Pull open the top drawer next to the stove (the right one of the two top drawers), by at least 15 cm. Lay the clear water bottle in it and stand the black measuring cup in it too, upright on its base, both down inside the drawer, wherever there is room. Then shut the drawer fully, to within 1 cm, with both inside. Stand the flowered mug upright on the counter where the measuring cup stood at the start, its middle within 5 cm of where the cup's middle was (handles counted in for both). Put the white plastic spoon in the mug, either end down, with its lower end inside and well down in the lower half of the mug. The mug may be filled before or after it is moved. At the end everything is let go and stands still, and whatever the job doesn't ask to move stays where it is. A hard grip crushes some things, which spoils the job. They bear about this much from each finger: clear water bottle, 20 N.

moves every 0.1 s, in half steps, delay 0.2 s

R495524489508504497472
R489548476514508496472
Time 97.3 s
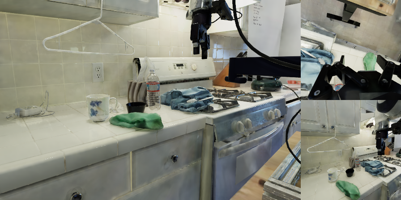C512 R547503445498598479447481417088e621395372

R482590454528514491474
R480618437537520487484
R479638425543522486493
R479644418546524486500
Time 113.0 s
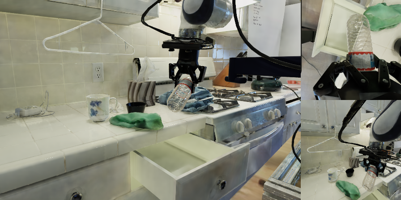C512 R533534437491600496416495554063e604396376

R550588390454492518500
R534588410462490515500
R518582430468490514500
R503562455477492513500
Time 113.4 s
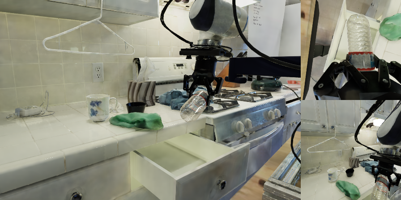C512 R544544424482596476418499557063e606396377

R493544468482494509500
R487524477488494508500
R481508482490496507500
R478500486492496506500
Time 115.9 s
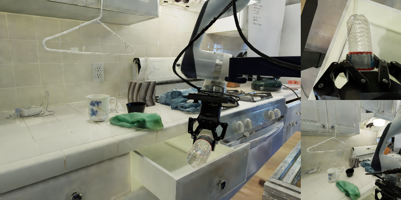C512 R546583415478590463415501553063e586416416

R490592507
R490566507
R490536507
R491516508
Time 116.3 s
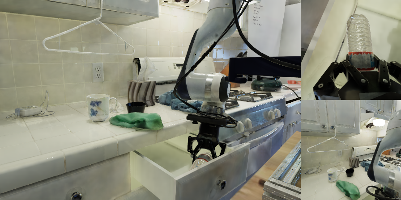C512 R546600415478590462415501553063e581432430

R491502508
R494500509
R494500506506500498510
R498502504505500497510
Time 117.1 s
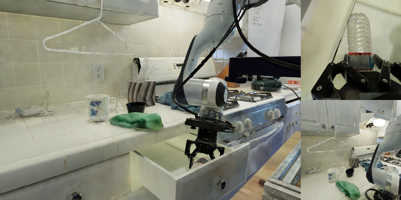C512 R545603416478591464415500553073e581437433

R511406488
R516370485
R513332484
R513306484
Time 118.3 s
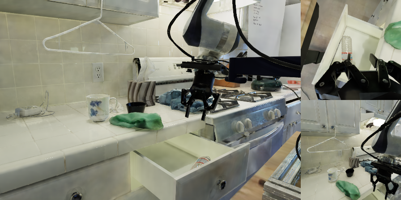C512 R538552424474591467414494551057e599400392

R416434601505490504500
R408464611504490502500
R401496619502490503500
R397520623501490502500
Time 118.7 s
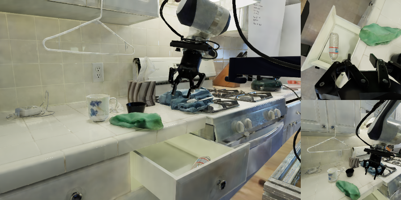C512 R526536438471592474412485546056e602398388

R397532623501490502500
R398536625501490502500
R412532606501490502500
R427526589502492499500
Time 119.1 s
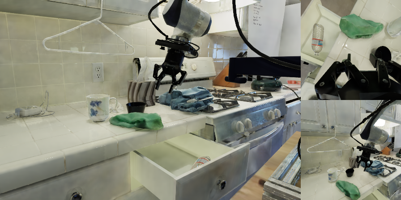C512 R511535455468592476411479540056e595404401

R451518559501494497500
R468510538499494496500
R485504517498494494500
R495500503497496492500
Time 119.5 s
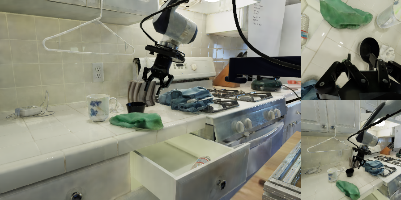C512 R500539469465591477411475538056e589412412

R502498496497496492500
R506496491496496491500
R508496490496496491500
R508498490496496491500
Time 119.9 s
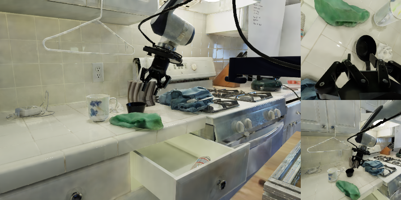C512 R498540471464591478411474538056e588414415

R506498494497498492500
R504498495
R503498498
hold
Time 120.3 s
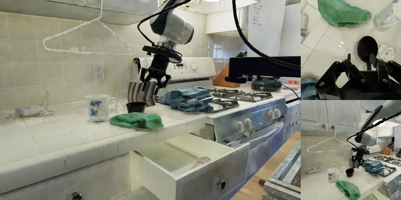C512 R498540470467591476410477536056e587414414

hold
hold
hold
hold
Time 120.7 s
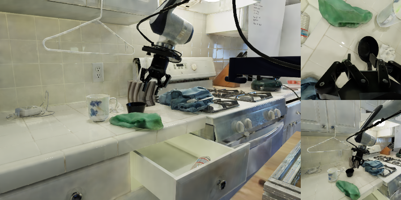C512 R499540470468592476409478536056e587414414

hold
R489516495
R481532489
R472558483
R463578481
R464582486
R468578488
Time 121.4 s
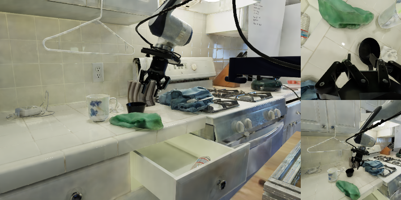C512 R497543468469592475409479536056e586415415

R475558495
R478538500
R482520505503502505500
R483508507503502505500
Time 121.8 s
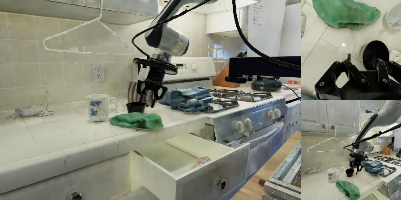C512 R495553465470592474409481536056e582420418

R484504506503502505460
R486504504503502505460
R488506503503502505460
R488506503503502505460
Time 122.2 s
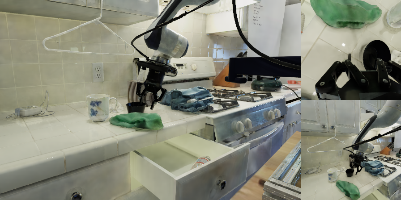C512 R494554465470592475409480536049e581421419

R488506501501502504466
R493506500499502503475
R497504499499500503484
R498500501499500503493
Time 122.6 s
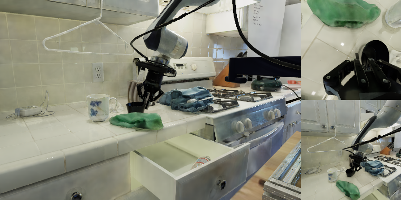C512 R493555466469592476409479536012e581421419

R506474494
R509448489
R522404471
R536364452
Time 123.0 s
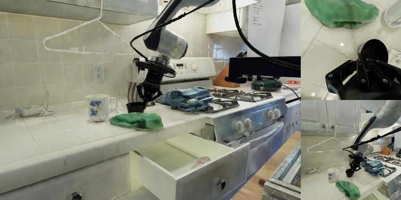C512 R492555466468592476410478537004e581421418

R562364409499510498497
R585382371498522497497
R605422339498532494497
R616454324500536493497
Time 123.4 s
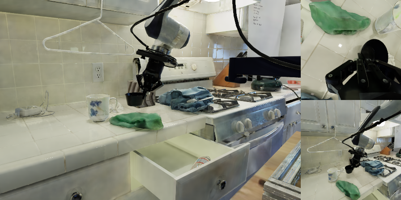C512 R493541461465591477411476539004e586413411

R621474324503538493497
R623482327504540492497
R622482333506540494497
R618478338506540494497
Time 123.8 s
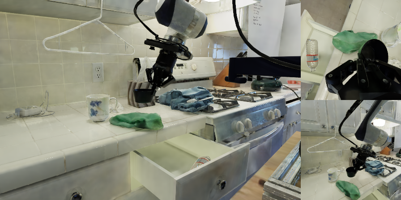C512 R503536438462590479418477553004e595402393

R615482344507542496497
R613486348508544497497
R599524374508536497497
R585560400509528499497
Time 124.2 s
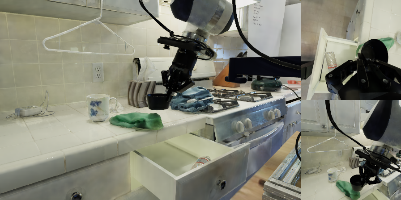C512 R516536412461591486429480568004e603396374

R562576445506518498497
R538586477503508498497e411512576
R519576499
R502562513
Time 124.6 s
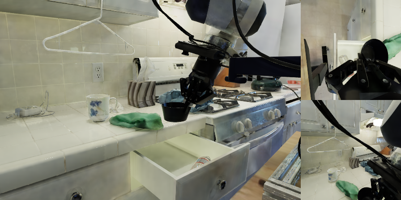C512 R527542396458591495440477577004e608396365

R493538519
R491520518
R494506516
R496498515
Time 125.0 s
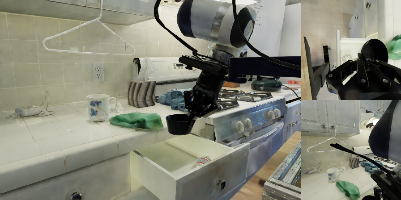C512 R529551395460591494440479577004e598397374

R498496516
R498496516
R499496513
R501498509
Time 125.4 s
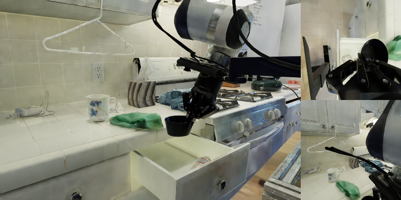C512 R528552395460592494440479577004e596398376

hold
hold
hold
hold
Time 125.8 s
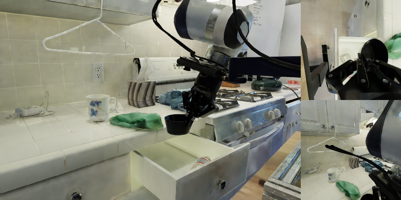C512 R528551397460592495440478577004e596398376

hold
hold
hold
hold
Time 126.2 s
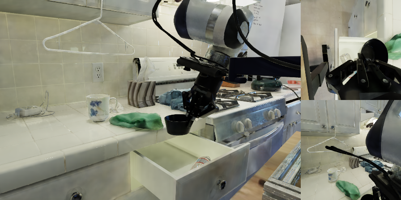C512 R528551397460592495440478577004e596398376

R495524503500504500497
R492550506500506500497
R484588513500508500497
R478622522499510496497
R473646528498510494497
R470660527498510494497
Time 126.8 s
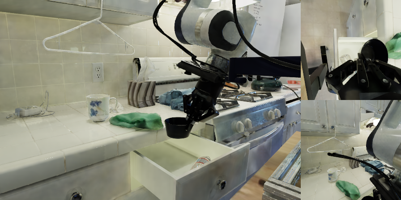C512 R527556396458591498444476579004e590401381

R467656529499512496497e348606539
R461644528499512496497e361604515
R454626533499514498497
R447612535499516498497
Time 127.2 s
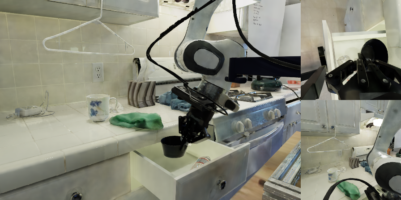C512 R524575401459591500450477583004e572412391

R452600532497516499497e412590491
R461592531497514499497e421584483
R472572516497510499497
R479556502496504501497
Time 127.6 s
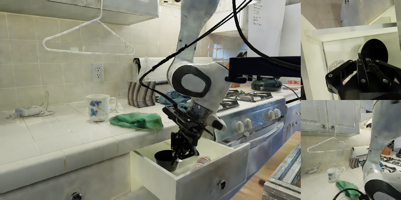C512 R519590407460592504455477586004e558424391

R487534494
R489518495e486516486
R493508497e491506487
R494502494
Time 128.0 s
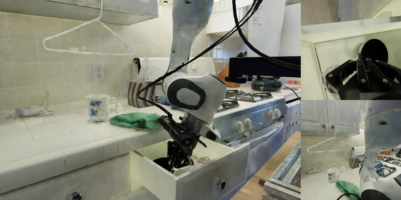C512 R516599409461592506457477587004e551432389

R493502490495500503522
R494502487495500503522
R498504489494500502521
R500504493496502501511e496502486
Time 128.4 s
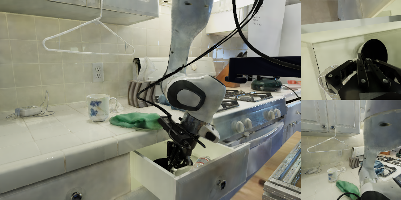C512 R516598409461592505457476587010e550432388

R510480486e508480476
R517456479
R534426461500492500500
R547400447501486502500
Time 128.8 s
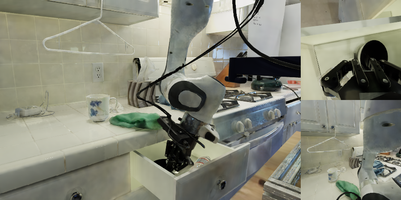C512 R516599408461592504458478588026e551431385

R553380446501478502500e591388456
R557370448504474502500e607382458
R548372456508462502500
R542380462513454501500
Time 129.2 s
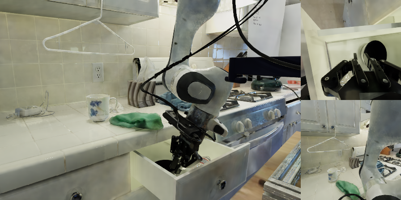C512 R521590402461592501451479585026e555424381

R537390473517446501500
R537396483521442498500
R543408488523440499475
R548416490523438499475
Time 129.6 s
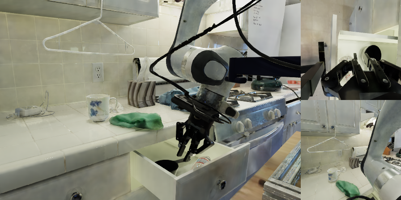C512 R526577396462593497434475571026e567412376

R559432492523436499477
R568442493522436500486
R579456496522436500500
R585464499523436499500
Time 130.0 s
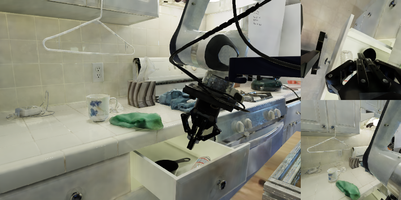C512 R531568394465594495416471546003e577406375

R588470499523436499500
R589474501523436499500
R588476499524436501500
R589476501523436502500
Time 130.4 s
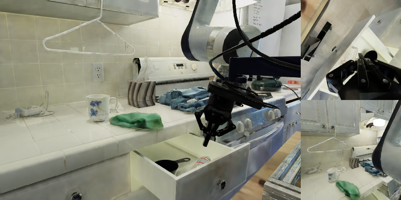C512 R543566394469595494406470515001e584402376

R585478501523436502500
R579482500523438502500
R572500503522438500500
R565520505522440500500
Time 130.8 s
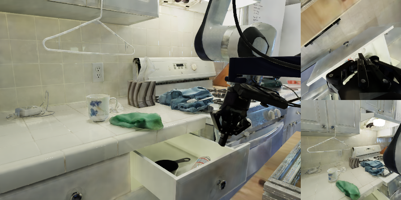C512 R556565393472596493407472478001e590400377

R544566512517448501500
R524608518512454499500
R514622524509464496500
R512624533509472492500
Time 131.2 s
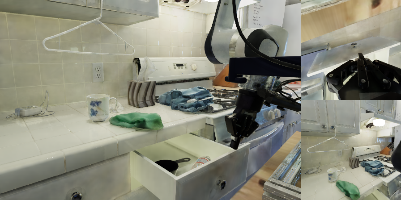C512 R562568392472596492415472455001e588401377

R509600535509482492500
R505576533510486493500
R502546528509492496500
R499524520509494499500e472524516
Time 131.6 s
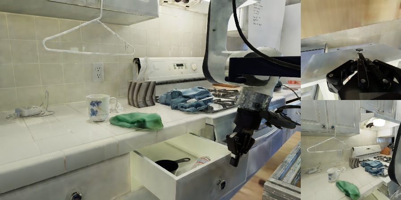C512 R563583393475596489422473444001e568411376

R496510515508496502500e491510518
R495504511507498503500
R497502509
R498500508
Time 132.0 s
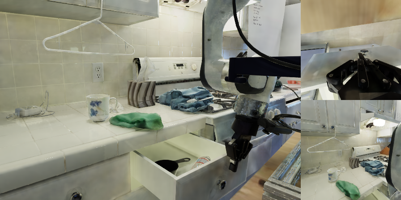C512 R564587395477597490423476441001e562416376

R498500508
R500500507
R501498504
hold
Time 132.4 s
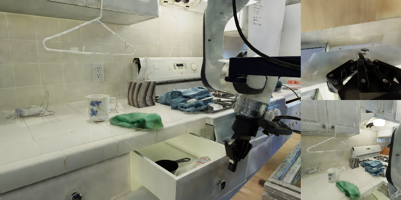C512 R563587396475597492423475442001e562416378

hold
hold
hold
hold
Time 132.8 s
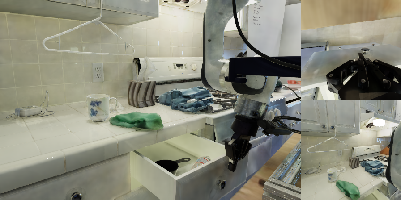C512 R563587396476597493423476441001e562417379

hold
R493498507
R485498517
R477498527501500502500
R472500538501502504500
R454502561506504513500
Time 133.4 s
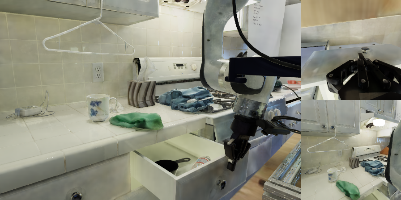C512 R562587397476597493423477440001e562417379

R434504589514508522500
R413508615520508530500
R398510635526510536500
R392512644528510539500
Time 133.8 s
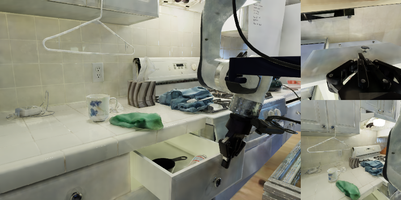C512 R559587402472596496423476441001e562417380

R389514648528510539500
R394514640529508536500
R401516633528506534500
R420514608522504526500
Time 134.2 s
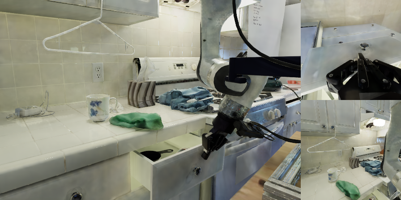C512 R545587419457590509425470442001e559420382

R438514587516502521500
R456514568511500512500
R465512557507500507500
R469508552503500505500
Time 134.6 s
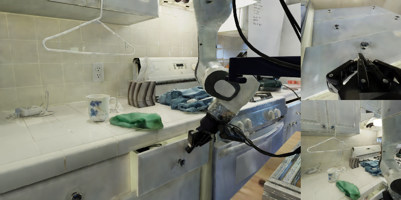C512 R534588432447583519427467441001e555425385

R470506549
R470506549
R472506548
R476506543
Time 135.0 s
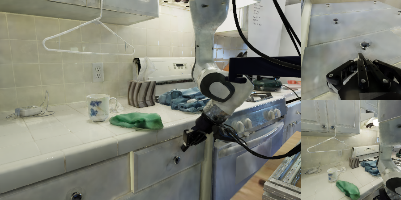C512 R531589437446581521427467440001e553427386

R479506538e484522501
R480506535e484520498
R480504535
R494490516
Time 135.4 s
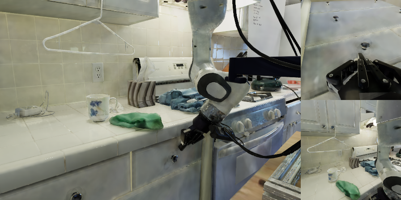C512 R529589439446581521427467440001e553428387

R509476496
R532448465502500503540
R553420431499500503540
R546400421484510501540
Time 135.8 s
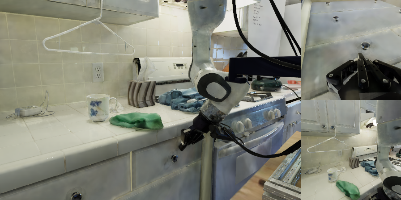C512 R530589439446582521427467440002e554427386

R534386425468518499540
R510376443456528498536
R494370458450532500527
R488370464447534499518
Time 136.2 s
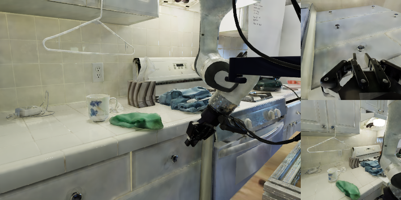C512 R537580430451585518422466447034e563417383

R488374467445534500510
R488382464446534498500
R489388462443536497500
R485394462441538494500e650454491
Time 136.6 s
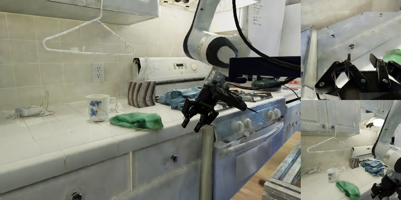C512 R535563427455589504414458469057e581405384

R479396461437540492500e644462493
R462394465440542489500e630470490
R446390466440546489500e615478489
R411394478451548487500e573486490
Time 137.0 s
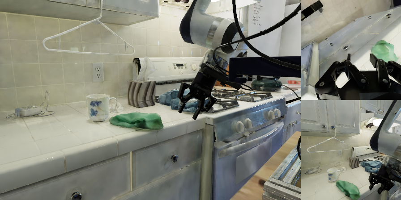C512 R531551426457590492411456490057e596399384

R385398493458550484500e531494492
R357414509469548482500
R339432521475546481500
R336456527478542478500
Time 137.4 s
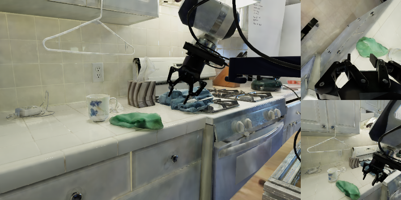C512 R520536427457589486410459516057e606397383

R345482534482538476500
R349504540484536472500
R346516542483536471500
R345530541486536471500
